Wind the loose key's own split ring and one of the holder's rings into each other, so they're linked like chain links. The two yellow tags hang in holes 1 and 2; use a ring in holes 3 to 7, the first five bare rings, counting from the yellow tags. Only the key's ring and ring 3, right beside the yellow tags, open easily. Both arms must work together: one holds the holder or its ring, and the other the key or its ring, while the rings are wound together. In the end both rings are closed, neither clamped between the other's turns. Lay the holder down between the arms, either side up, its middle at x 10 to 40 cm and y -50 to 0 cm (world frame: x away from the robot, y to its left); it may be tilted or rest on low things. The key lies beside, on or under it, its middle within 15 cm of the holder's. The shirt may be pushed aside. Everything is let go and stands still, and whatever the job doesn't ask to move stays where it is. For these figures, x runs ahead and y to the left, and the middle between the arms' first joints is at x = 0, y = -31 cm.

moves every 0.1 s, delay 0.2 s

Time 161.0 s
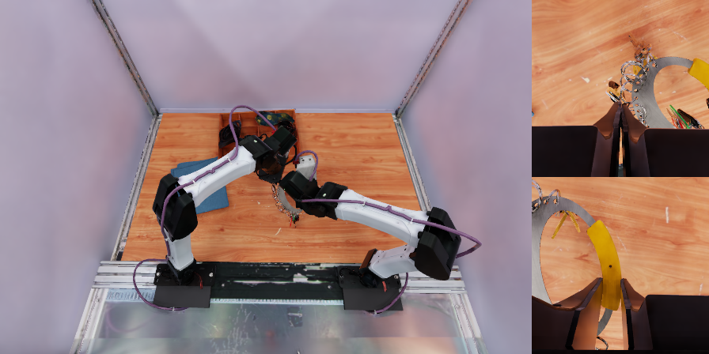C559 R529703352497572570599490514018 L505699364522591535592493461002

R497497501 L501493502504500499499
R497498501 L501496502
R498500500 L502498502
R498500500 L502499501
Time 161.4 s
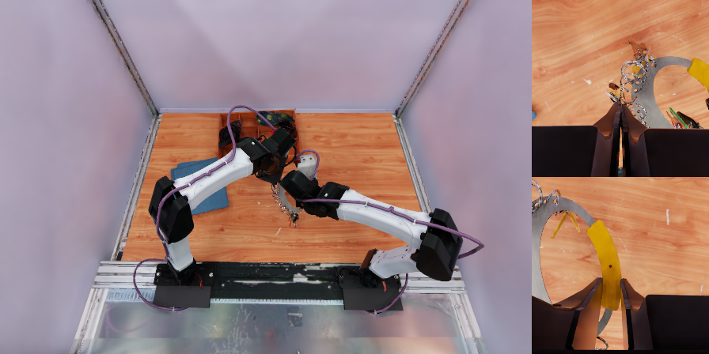C559 R529702353496571570599492514018 L505697364522589540592494461002

L502499501
L502499501
R498501500 L502499501
R498501500 L502499501
R498501499
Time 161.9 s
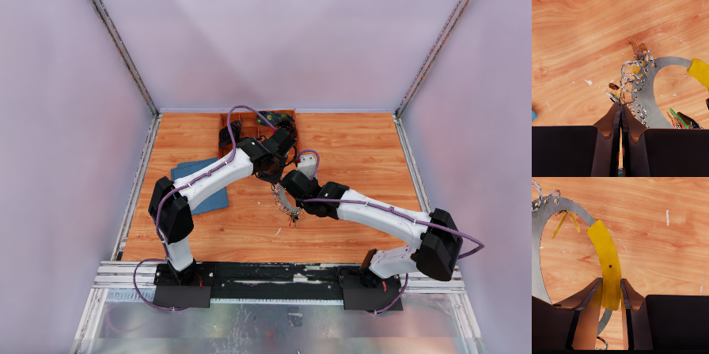C559 R529702353496571570599492514018 L505697364522589540592495461002

R498501499
R498501499
R498501499
R498501499 L501499501504500498498
R498501499 L501499501507500496499
L501499500511500495499
L502499500513500494499
L503499501514501494499
L504500501514501494499
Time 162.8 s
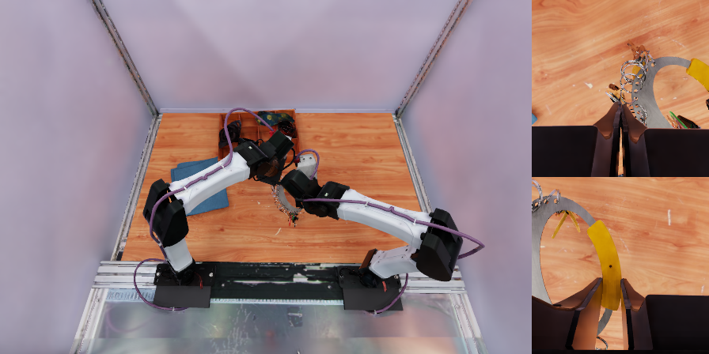C559 R528702353495572570599493515018 L504696363524586545592494461002

L504500501514501494499
R501500502 L504500501513501495499
R502500502 L503500499513501495499
R502499502 L503500500513501495499
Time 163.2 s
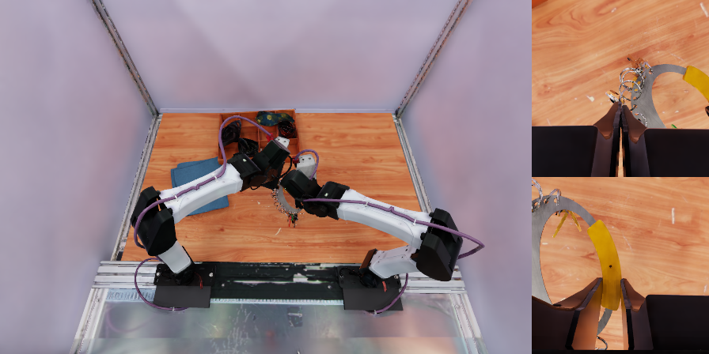C559 R527702352494572569599493516018 L504696364529577557592495460002

R502498503 L502502499509501496499
R503498503 L503502499505501498499
R503498503 L503502499
R502499502 L502503499
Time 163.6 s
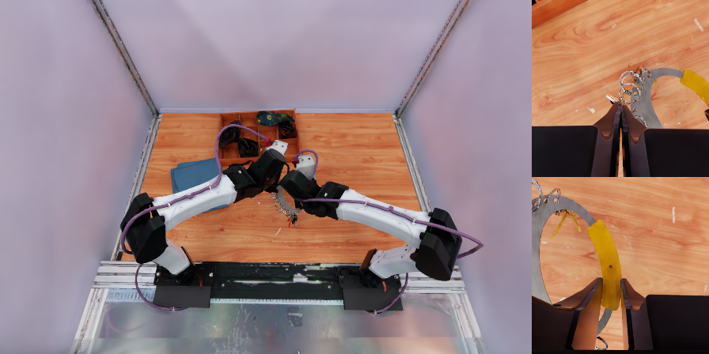C559 R527702352494572569598493516018 L504696364532568565591496459002

R501499501 L501504498
L501505497
L501505497
L500505496
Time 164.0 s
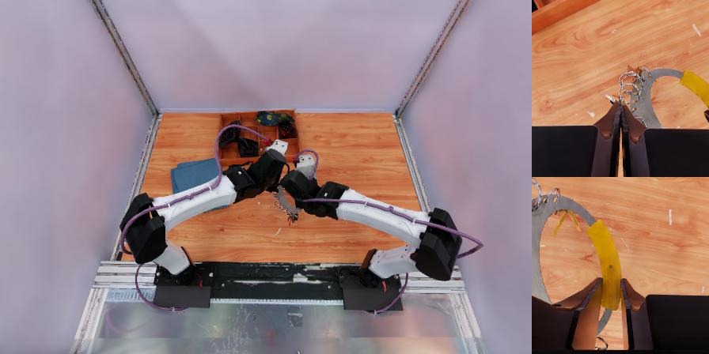C559 R528702353495571570599492515018 L505695364533567567591496459002

L500505496
L499505496
L499505497
L499504497
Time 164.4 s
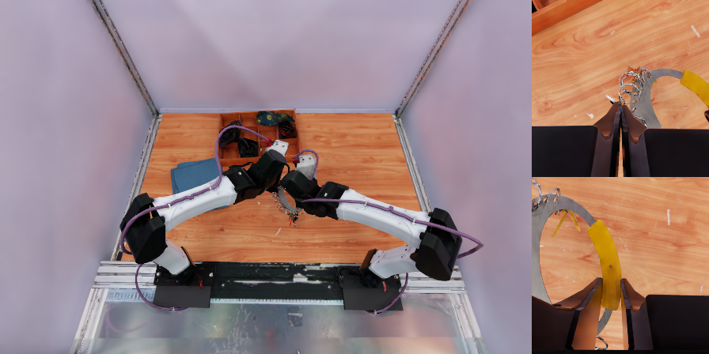C559 R528702352496571570599491515018 L505695364533566567591496459002

L498504497
L498504497
L497502499503501506499
L497502499503501506499
L497502499502500505499
L497501500501500503499
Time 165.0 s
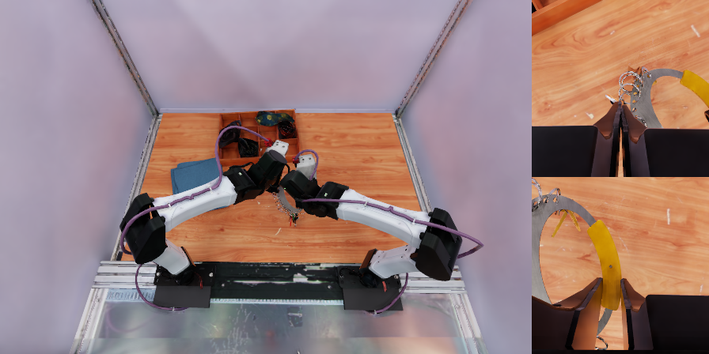C559 R528702352496572570599491515018 L505695364533566568591497459002

L497501500
L497501500
L497501500
L497501500
L498501500
L498501500
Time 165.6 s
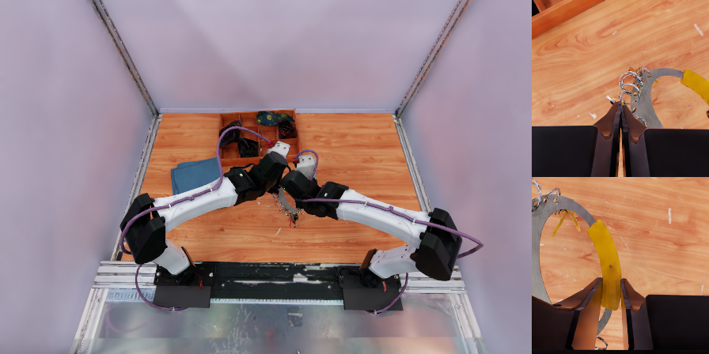C559 R528702352496572569599492515018 L505695364532566568591500458002

L498502500
L498502500
L498502500
L498502500
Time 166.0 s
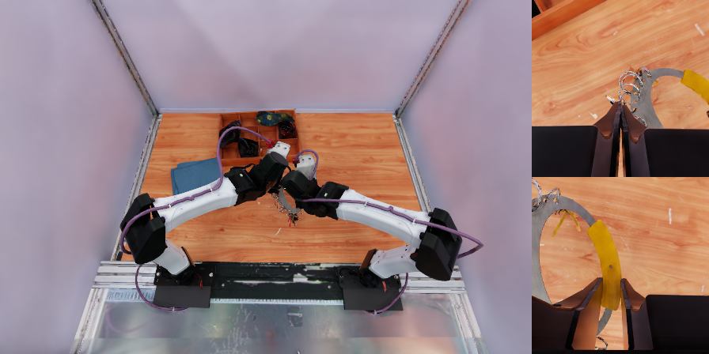C559 R528702352495572569599492515018 L505695364532565569591500458002

L496501500501501497499
L494501500502503493499
L494501500503504489499
R502499502 L495500501503505487499
R504499503 L497500502504506486499
R506500502501502498490 L498501502504506486499
R507500502501502497490 L498501502504506485499
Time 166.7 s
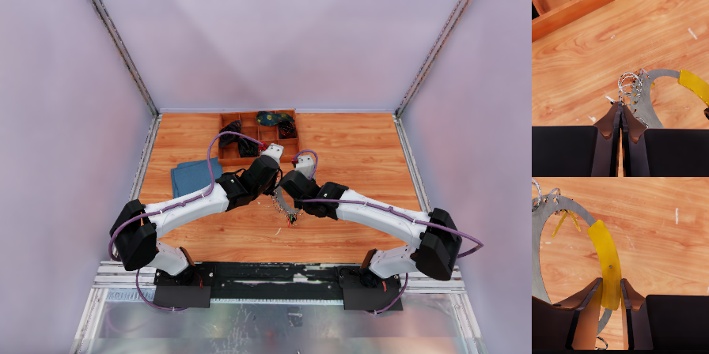C559 R526702352493572569598494517018 L503695363539559570589494456002

R507500502501502497490 L498500502504506485499
R507500501500502498490 L498500502505507489499
R507501501498502499490 L499500501507507492499
R507501501497501500490 L499500501509507495499
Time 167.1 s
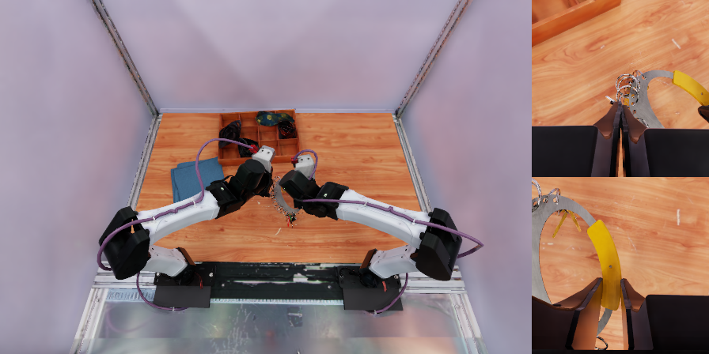C559 R526702352492572569598495517018 L502695363550549571586483451002

R506502500496501501490 L499501500510506496499
R504502499495500501490 L499500500511507496499
R504501499494500502490 L499500500511507496499
R504501498494500502490 L499499500511507497499
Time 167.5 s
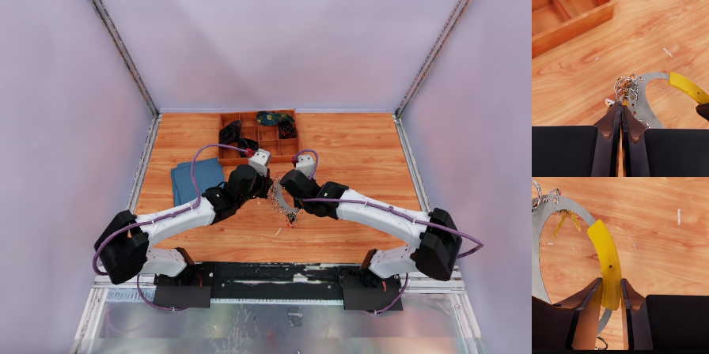C559 R526702352492573568599496517018 L502695363557540572582482446002

R504500498494500502490 L499499500511507497499
R504499498495501501490 L499499500508506498499
R504499498496501501490 L499499500505505498499
R503499498497501500490 L499499500502503499499
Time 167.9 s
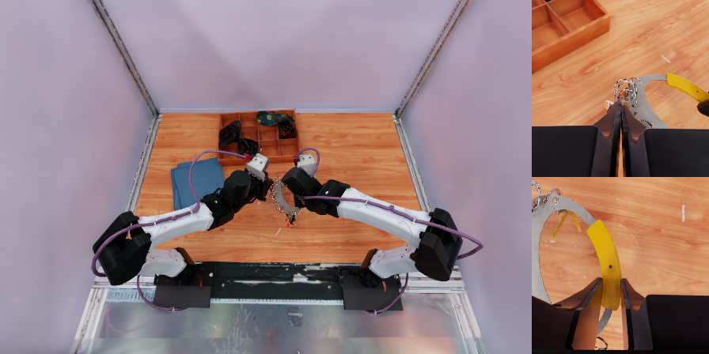C559 R526703352490575566599499517018 L502695363561530573579486440002

R503500498497500500490
R503500497
R503501497 L498502499
R503501498 L498502499
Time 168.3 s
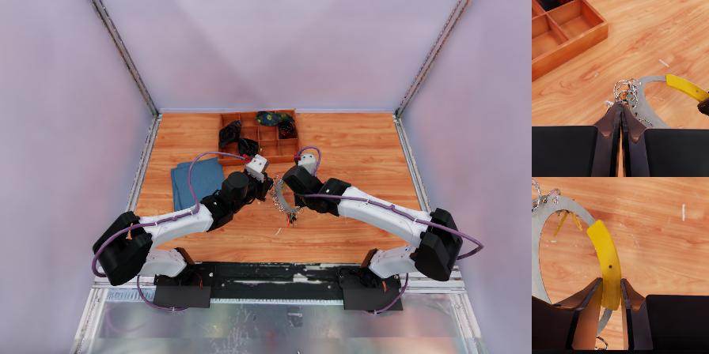C559 R526702352490575565599500516018 L502695363563527573578487438002

R502501498 L498501500
R502501499 L498501501
R503501499
R503501499 L498501501
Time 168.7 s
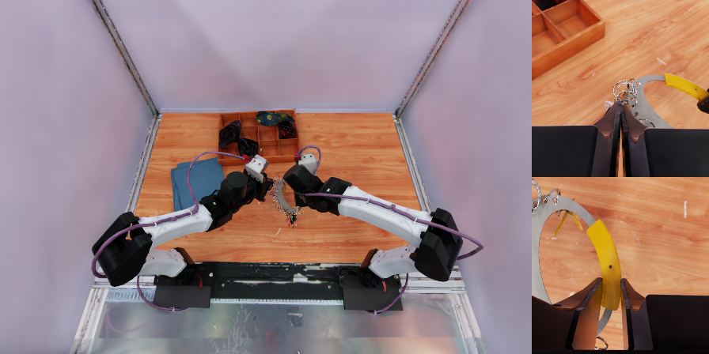C559 R526702352489577563599500516018 L502695363564527572576486437002

R502501499
R502501499 L498501501
R502501500 L498501501
R502501500 L498501501
R502501500 L498502501
R502501500 L499501501
R502501500 L499501501
R502501500 L499502500501503502499
R502501500 L499503499503506503499
R502501500 L499502498504509504499
R502501500 L500502497504511504499
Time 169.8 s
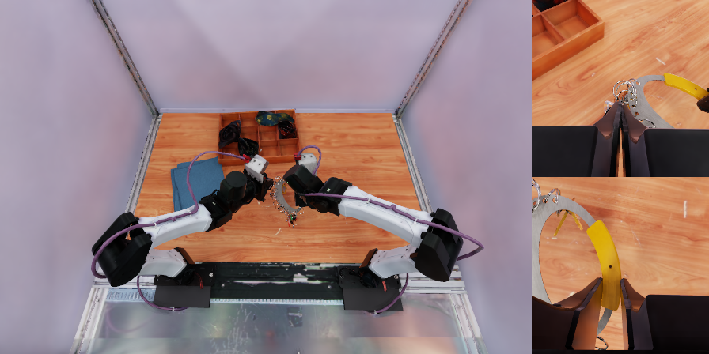C559 R527702352489577563599501516018 L502695363565527571575487436002

L500501498504512505499
L500501498504513505499
L500500498503510503499
L500500498500507501499
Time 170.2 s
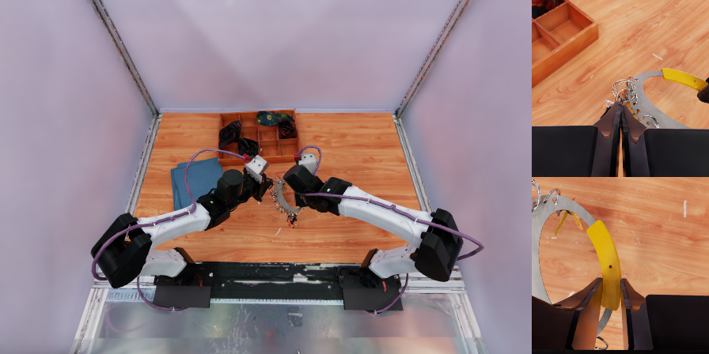C559 R527702352489577563599500516018 L502695363571526566569491429002

L500500498498504499499
L499501499497502498499
L499500499497502497499
L499500499496501496499
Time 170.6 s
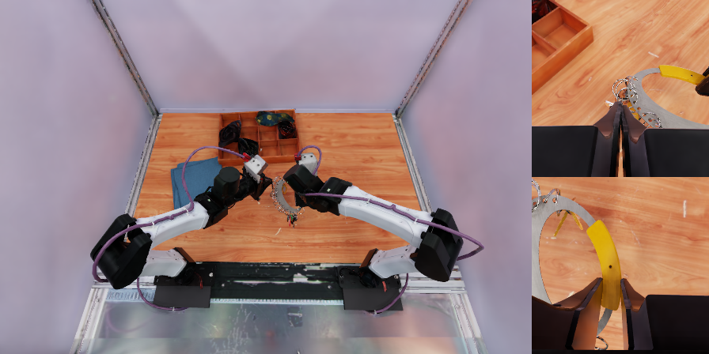C559 R527702352489577563599500516018 L502694363575525561565493424002

L500500499496501496499
L501500498497500496499
L501500499497500497499
L500500500498500498499
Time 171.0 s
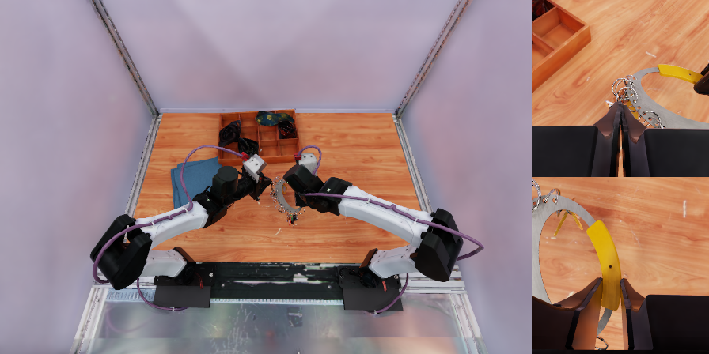C559 R527702352489577563599500516018 L501694363576525560564491423002

hold
hold
hold
hold
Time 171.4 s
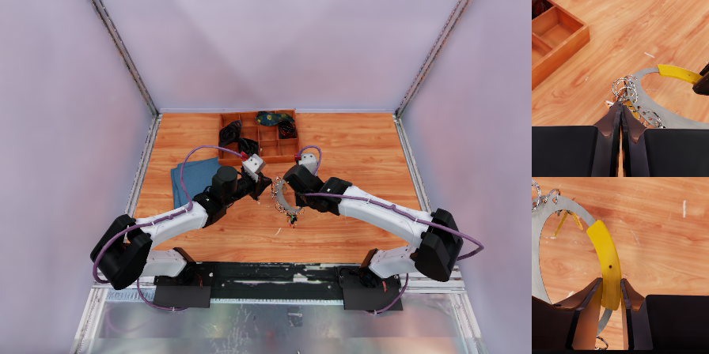C559 R527702352489577563599500517018 L501694363576525560564489424002

hold
R501506500 L501505500
R501511500 L501510500
R501521500 L501520500
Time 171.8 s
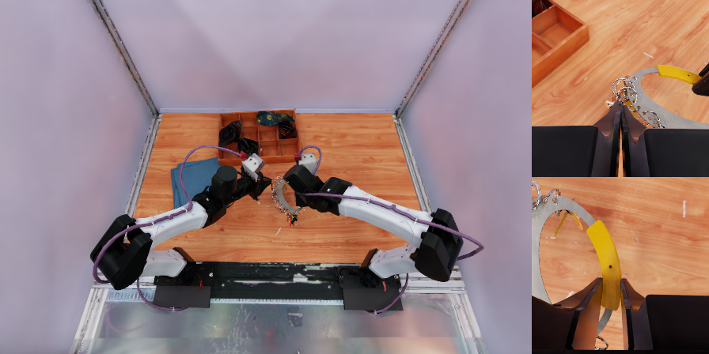C559 R527702352489577563599500517018 L501694363576525560564488424002

R500529500 L501529501
R499534501 L501534502
R498535502 L500534503
R497533504 L500532505
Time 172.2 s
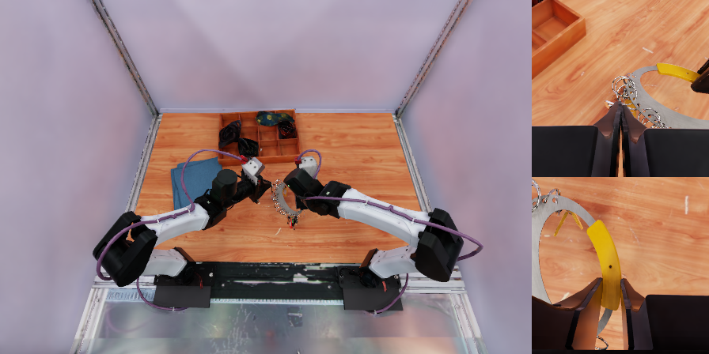C559 R528707351490577563599500516018 L501699361577525558562487423002

R497532506 L500531507501497501499
R501529507 L504528508501497501499
R504526507 L506525509502497501499
R507523507 L509522508501497501499
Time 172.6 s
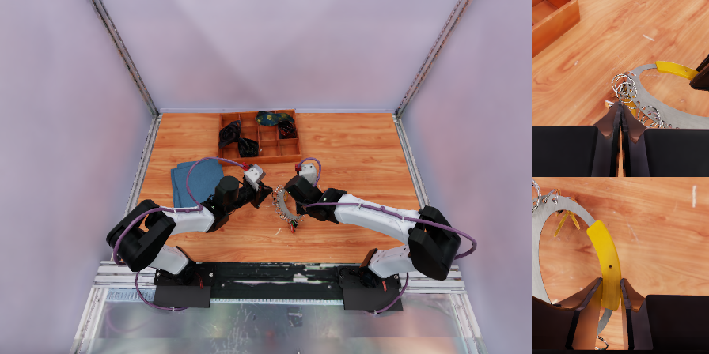C559 R529716351490577563599499516018 L502708361578525557561486422002

R508521507 L511521508501496502499
R507518506 L512518509501496502499
R506516505499497502490 L512514511501496502499
R503512504499498502490 L509509512501496502499
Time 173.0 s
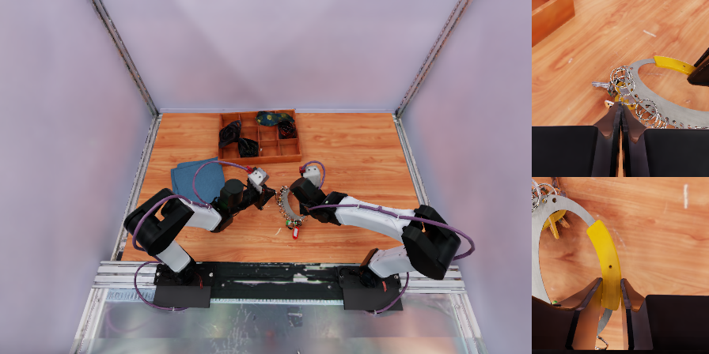C559 R533722353492576564599498514018 L505714362579524556560486422002

R502509504500498502490 L508507512502495501499
R501508503 L508506511502496501499
R503509502 L509507510501496502499
R502508501 L509506510501496502499
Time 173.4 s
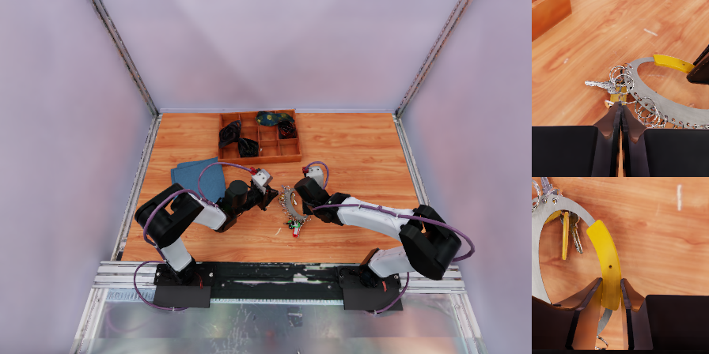C559 R536725355492576564599499514018 L508717363579524557561486422002

R502507502499498502490 L508505510501496502499
R503507500499498501490 L509506509501497502499
R501506499499498501490 L508505508501497501499
R499505499499498501490 L506504508501497501499
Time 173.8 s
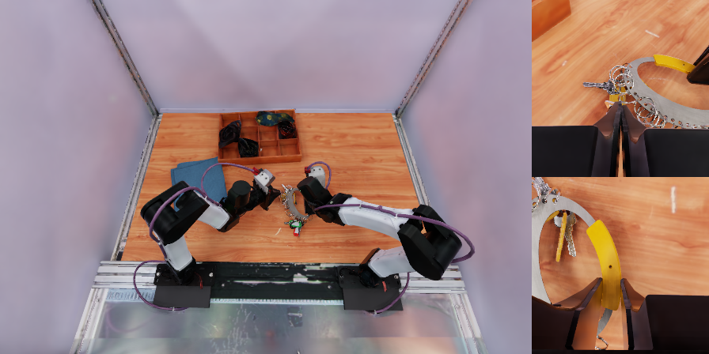C559 R538726356492576564599499514018 L510718364578524558562486422002

R498504498499497502490 L504503507501497501499
R497504498499497502490 L503503507501497502499
R497504498499498502490 L503503507501497502499
R496504497498498502490 L503503507501497502499
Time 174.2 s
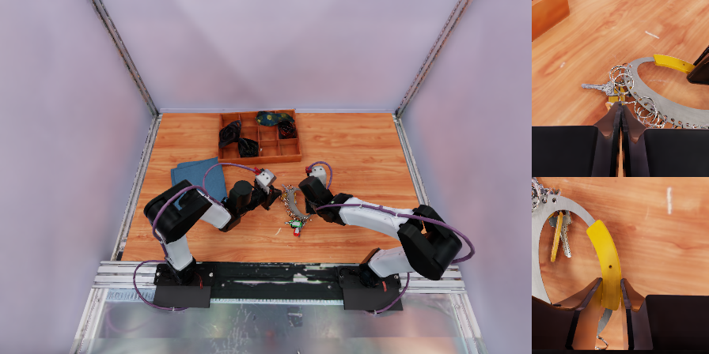C559 R539726356492576564599499514018 L510718364578524558562486422002

R496503497498498501490 L503503506501497502499
R495503497498498501490 L501502504
R496502498 L499503502
R497502498 L499503500
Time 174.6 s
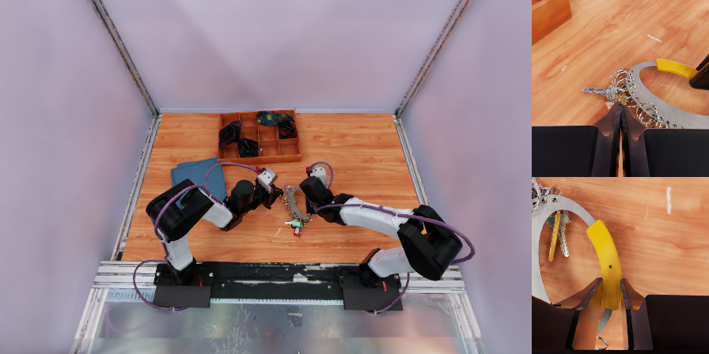C559 R539727356491576564599499514018 L512718366577524559563487423002

R498502499 L498503500
L499503500
L499503500
L499503500
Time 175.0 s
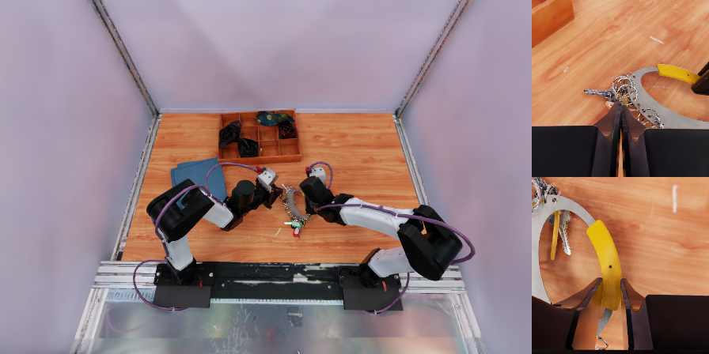C559 R538727356490577563599500516018 L512718366576524560564487424002

L499503500
L499502500
hold
hold
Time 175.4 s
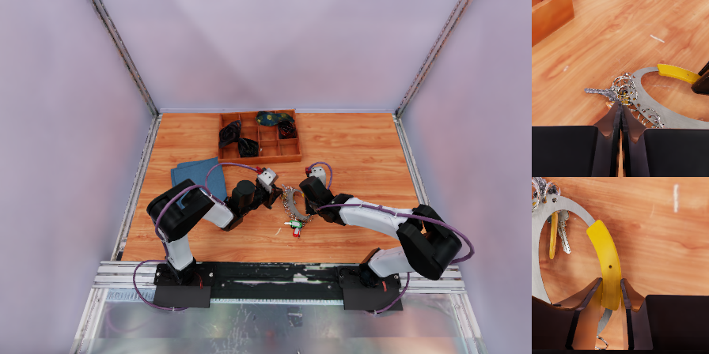C559 R538727356490577563599500516018 L512719366576524560564487424002

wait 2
R501500500500500501490
L500501500500499499499
R501500500498500502490
R499501499498500503490 L500500500501498499499
R499501499497500503490 L501500500
R499501499497499503490 L501500500501498498499
R499501499497499503490 L502499500501498498499
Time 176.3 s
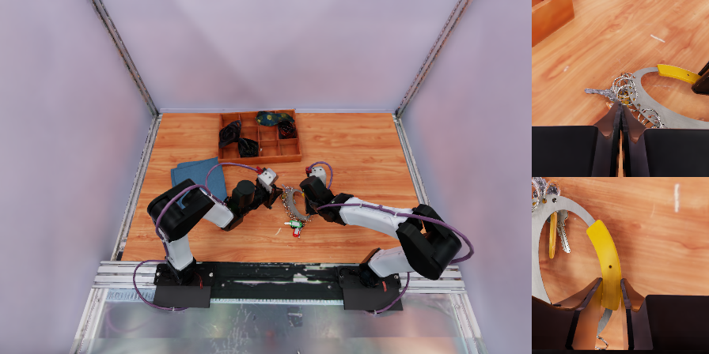C559 R538728356489577562599501516018 L512719366576524560564488424002

R498501498496499504490 L501499501501498497499
R498501498497499503490
R498500498498499502490
R498499498
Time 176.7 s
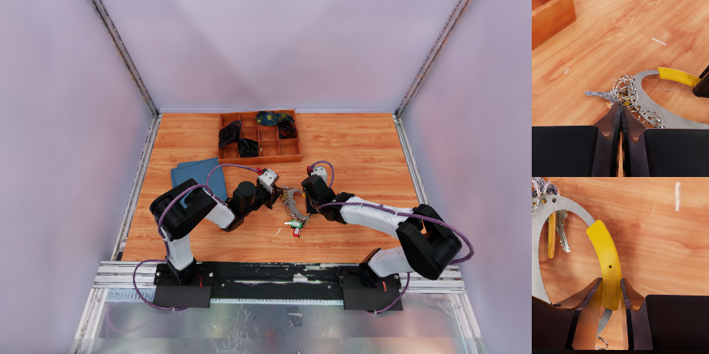C559 R538728356487578561599504515018 L512719366575522562565489425002

R499499499
hold
hold
hold
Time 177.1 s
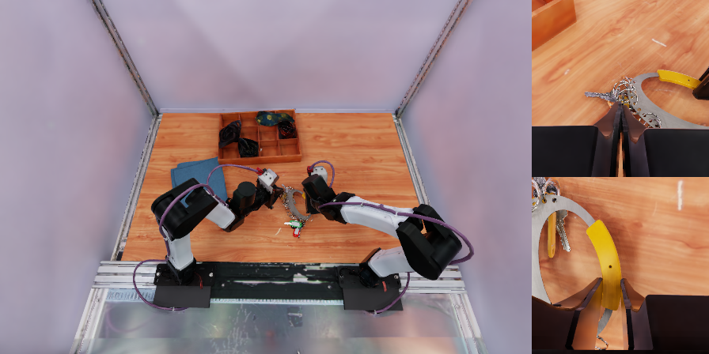C559 R538728356486579560599505516018 L512719367575522562565488425002

hold
hold
hold
hold
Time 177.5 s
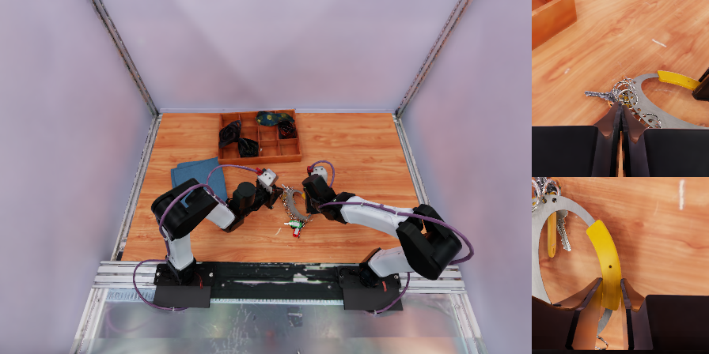C559 R538728355486579560599506516018 L512719366575522562565487425002

hold
R500500500499500501490 L501499500501501500499
L501499500501502500499
R500500500498500502490 L501499501501503499499
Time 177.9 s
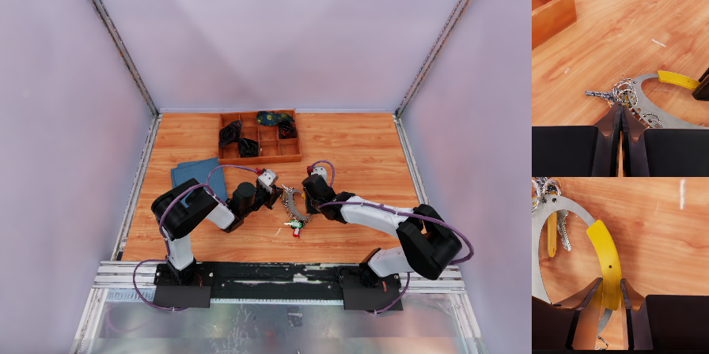C559 R538728355486579559599506516018 L512719366575521562565487425002

R499501500498500503490 L501499502501504499499
R499501500498500503490 L502499502501505499499
R499501500498500503490 L503499501501506499499
R499501500498500503490 L503499501501506499499
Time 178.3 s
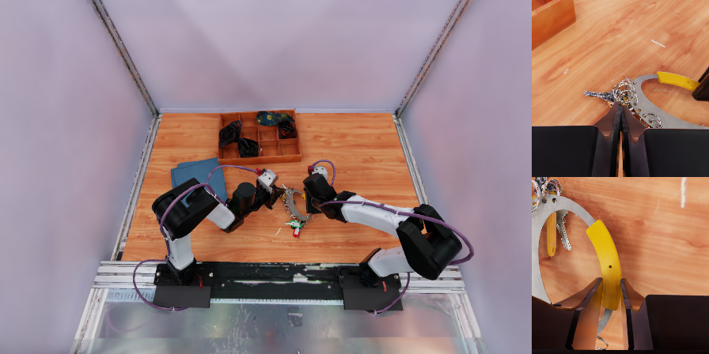C559 R538728355484580558598508516018 L512719366576521562565487425002

R499501500498500503490 L503499502501506499499
L503499502501505499499
L503499502501504499499
L503499502501503500499
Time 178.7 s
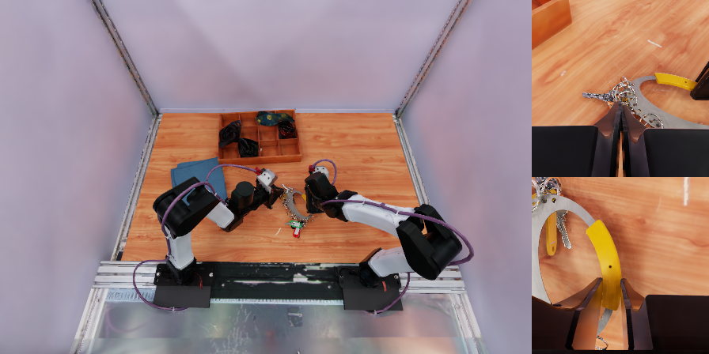C559 R538729355482581556598511516018 L512719366578520559562486423002

L502498502
L502499502
L502498502
L503498502
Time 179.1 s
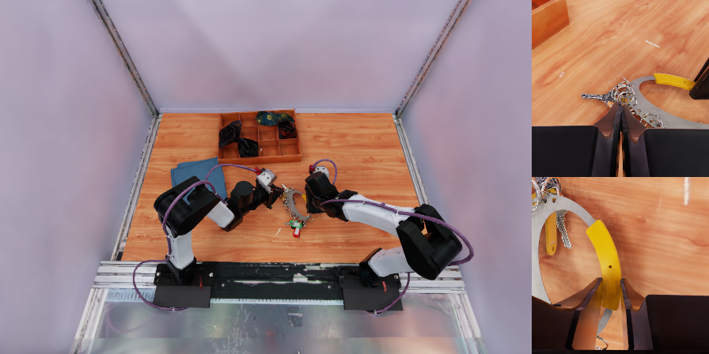C559 R538729355482581555598511516018 L513719366579519558561486422002

L502499501
L502499501
hold
hold
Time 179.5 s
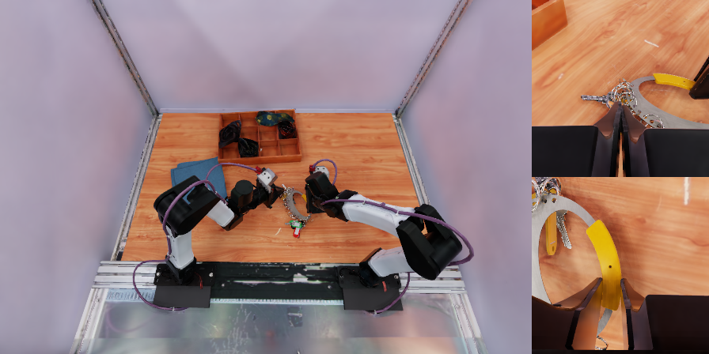C559 R538729355482581555598511516018 L513719367580519557560486421002

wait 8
L500499502501500498499
L500499502502500498499
L500499502502501497499
L500499500502501498499
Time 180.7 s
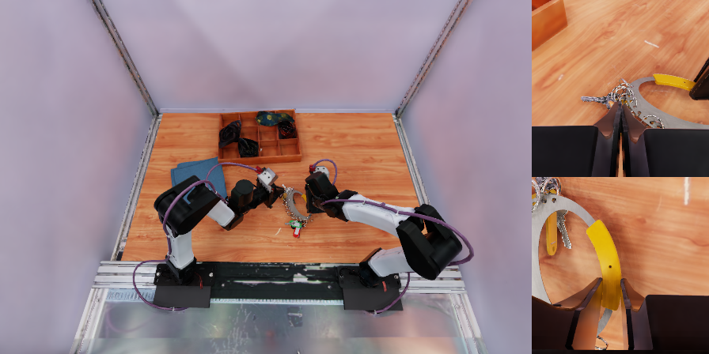C559 R538729355482581555598511515018 L513719367580519557559487421002

hold
hold
hold
hold
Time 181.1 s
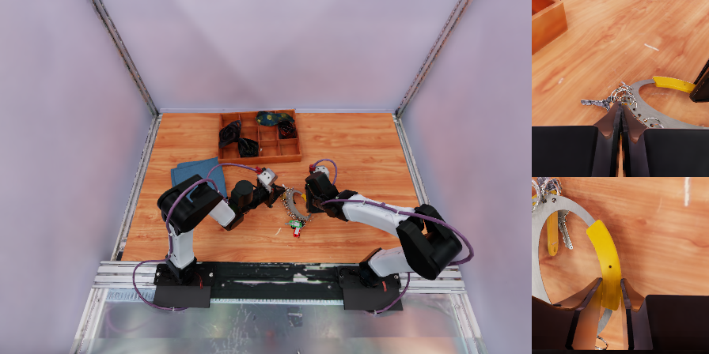C559 R538729355482581556598512515018 L514719367580517557559487420002

L500500498
L500500498
L500500498
L500500498
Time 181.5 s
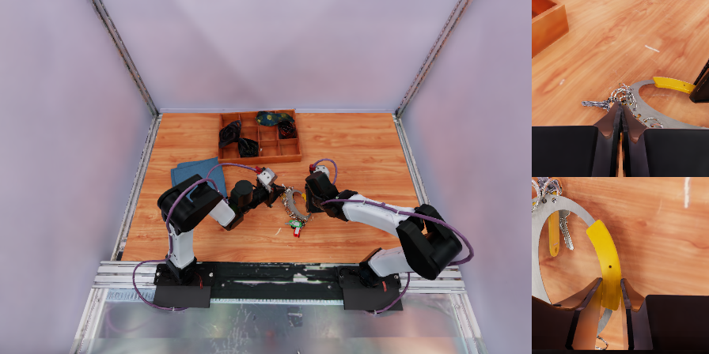C559 R538728355481581556598512515018 L514719368580516557559487420002

L500500498
L500500498
L500500498
L500500498
L500500498500501500514
L500500498500500500509
L500500499500500500507
L497505500
L496509500497498502500
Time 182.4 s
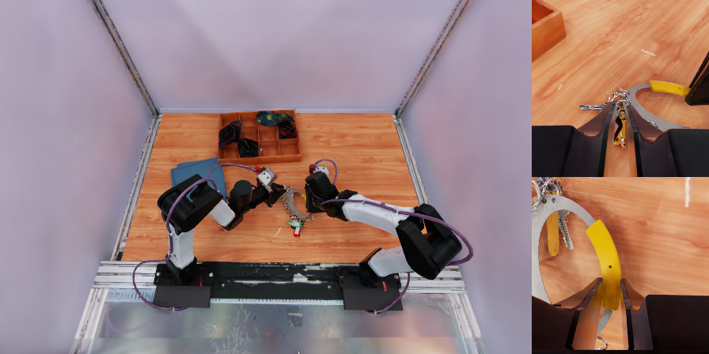C559 R538729355481581556598512515018 L514717367582513556557487419012

L496509500497498503500
L496509500497498502500
L497508501497498502500
L497507501497499502500
